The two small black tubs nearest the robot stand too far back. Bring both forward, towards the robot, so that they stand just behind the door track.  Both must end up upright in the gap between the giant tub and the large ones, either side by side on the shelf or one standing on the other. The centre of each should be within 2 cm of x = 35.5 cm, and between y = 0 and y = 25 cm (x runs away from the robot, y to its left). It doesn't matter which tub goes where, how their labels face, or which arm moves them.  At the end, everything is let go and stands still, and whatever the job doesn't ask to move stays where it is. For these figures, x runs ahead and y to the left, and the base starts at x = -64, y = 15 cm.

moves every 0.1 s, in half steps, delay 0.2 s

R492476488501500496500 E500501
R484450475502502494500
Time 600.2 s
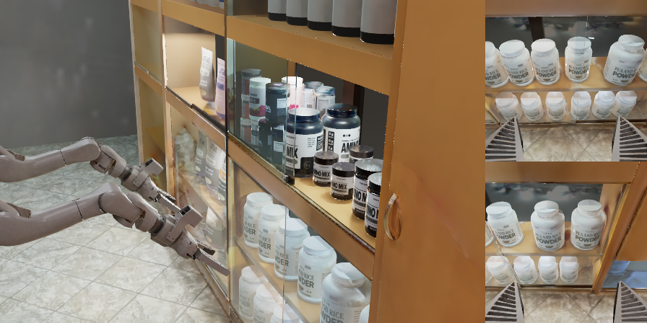C521 R485726624570566527537499407119e345664580 L443727730569567526536499407119e303664687 E500527

R472436461503502493500
R467428457504502491500
R463424451504504491500
R461420451504504491500
R461416452505502491500
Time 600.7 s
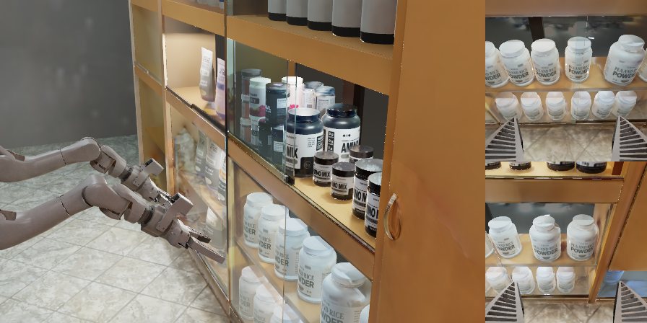C521 R481710617575560528536499407119e338666575 L443727730569567526536499407119e303664687 E500527

R461416451506502490500
R462420453504502489500
R463426458504502491500
R468434462503502493500
R473442466502502494500
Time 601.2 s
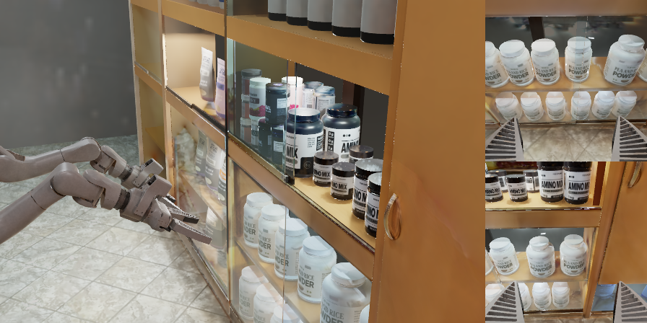C521 R474689607581551528533500406119e328667570 L443727730569567526536499407119e303664687 E500527

R481470482
R491492495
R496504499
R496502499
R496502499
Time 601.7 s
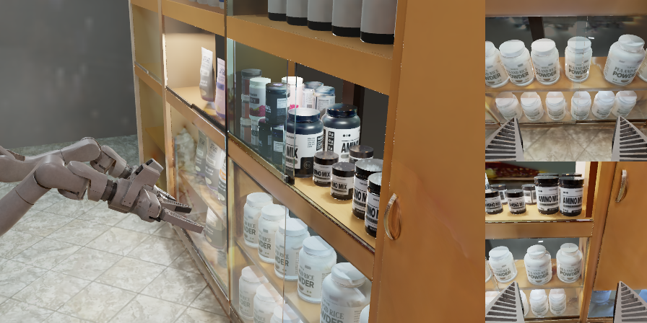C521 R469678601584547528532499405119e325667567 L443727730569567526536499407119e303664687 E500527

R496502499
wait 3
B505500503
B510500506
B515499508
B519499510
B521499511
B521499511
B521499511
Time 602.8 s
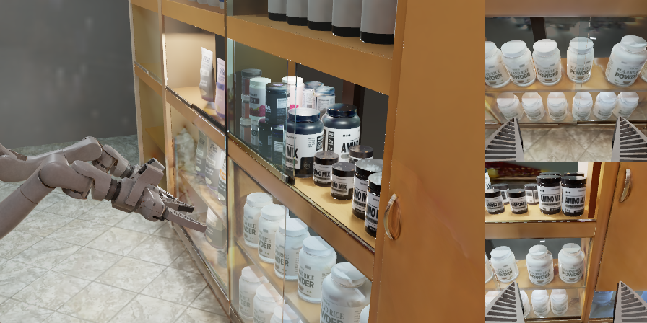C521 R472678603583547529533500406119e328667568 L444727732569567527537499407119e305664687 E500527

B521498511
B522498512
B522498512
B522498512
B522498511
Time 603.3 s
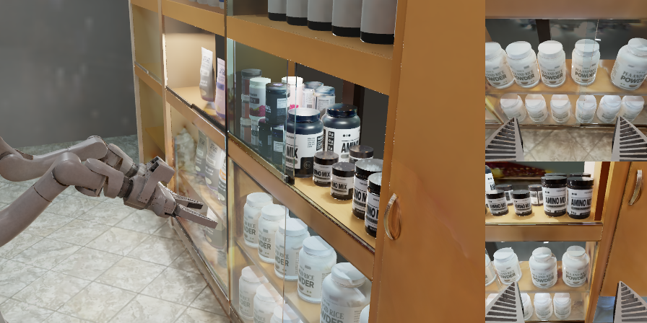C521 R478678609582547531536500407119e335667570 L447727737568567529540499408119e309664688 E500527

B522498511
B521498511
B521498511
B521498511
B522498511
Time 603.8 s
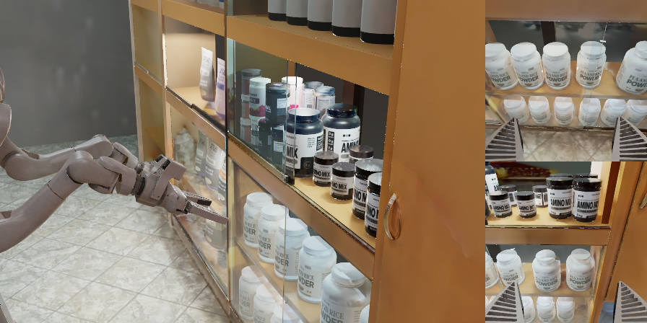C521 R484678614581547533538500408119e342667571 L450727742567567531542499409119e313664689 E500527

B522498511
B522498512
B522499512
B522499512
B522499511
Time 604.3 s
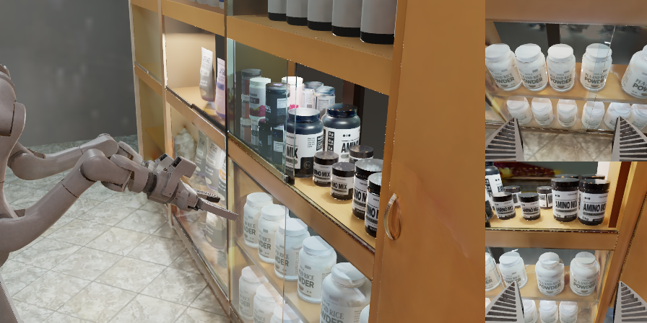C521 R491678621580547536541500409119e351667573 L453727747566567533545499411119e318664691 E500527

B522499511
B522500511
B521500511
B521500512
B521500512
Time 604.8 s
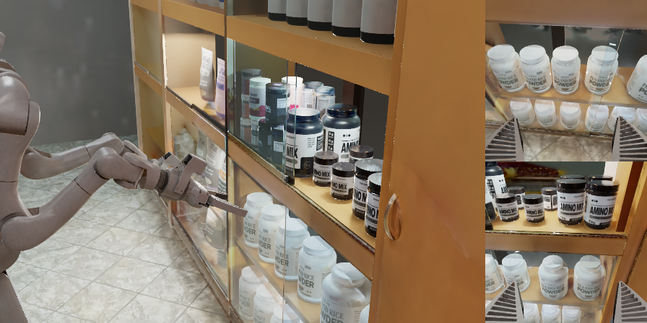C521 R497678627579547538544500410119e358667576 L456727752566567534547499412119e322664692 E500527

B522501512
B522501511
B522501511
B522501511
B522501511
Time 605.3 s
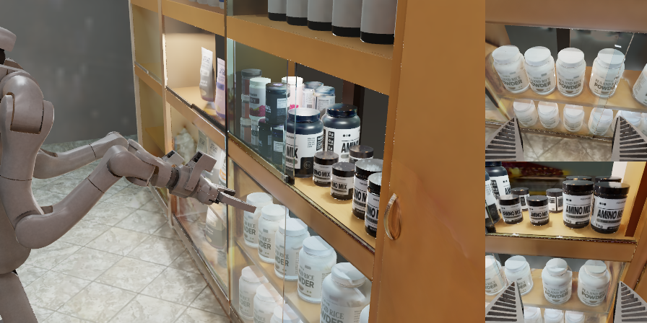C521 R503678633578547540546500411119e366667578 L458727757565567536550499413119e326664693 E500527

B522501511
B522501512
B522501512
B522501512
B522501511
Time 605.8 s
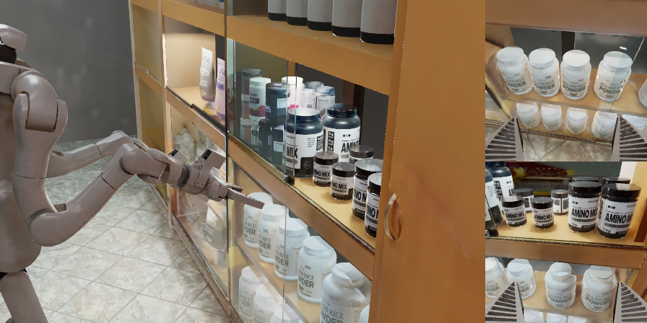C521 R509678640577547543548500413119e373667581 L460727762564567538552499415119e330664695 E500527

B522501511
B522501511
B522501511
B522501512
B522501512
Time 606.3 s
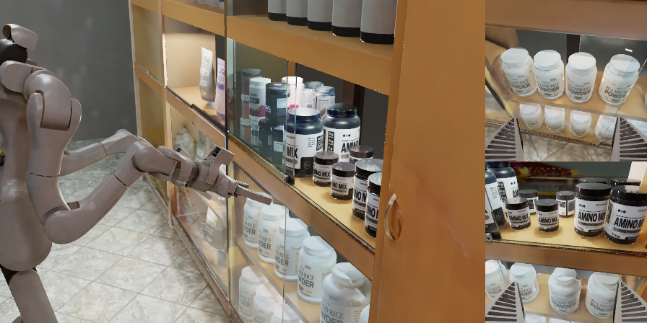C521 R514678646576547544551500414119e380667583 L462727767563567540554499416119e334664696 E500527

B522500512
B522500511
B522500511
B522501511
B522501511
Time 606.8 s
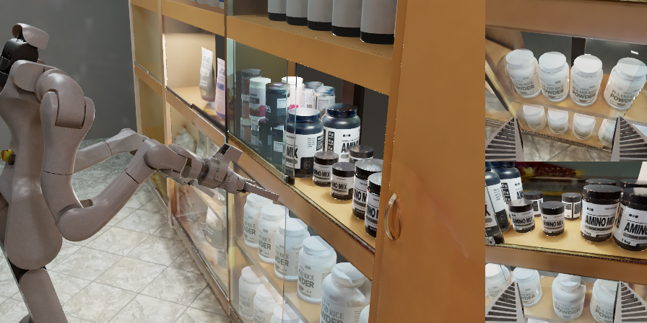C521 R520678653574547547553500415119e387667587 L464727773561567542557499418119e338664698 E500527

B522501512
B522501512
B522501512
B522501511
B523501511
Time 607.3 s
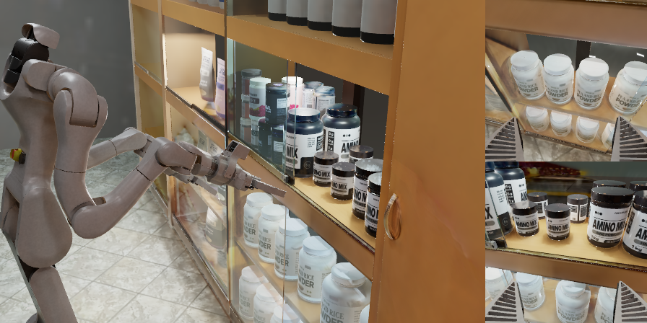C521 R524678660573547549555500417119e394667590 L466727778560567543559499419119e342664700 E500527

B523501511
B523500511
B522500511
B522500511
B522501512
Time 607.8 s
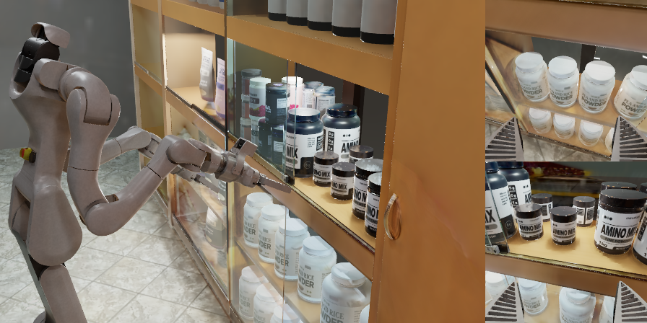C521 R530678668572548551558500419119e401667594 L468727784559567545562499421119e346664702 E500527

B522501512
B522501512
B522501511
B522500511
B522500511
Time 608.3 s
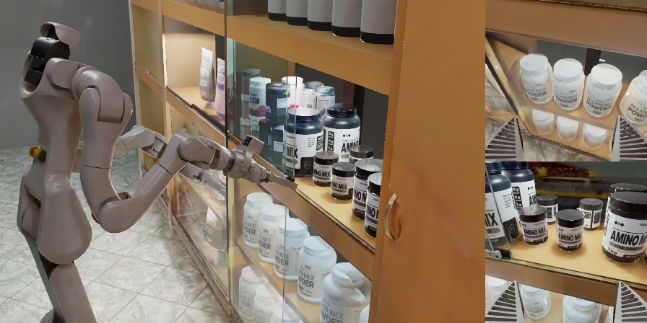C521 R535678675570548553560500420119e408667598 L469727790558567547564499423119e350664705 E500527

B522500511
B523501511
B523501512
B518501508
B513501505
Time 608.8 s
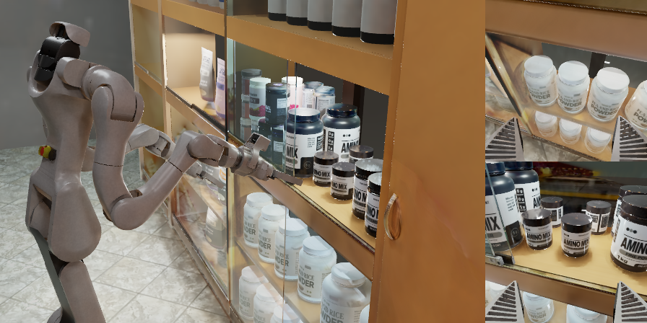C521 R539678682569548555562500422119e415667601 L471727795556567548566499425119e354664707 E500527

B508501503
hold
hold
hold
hold
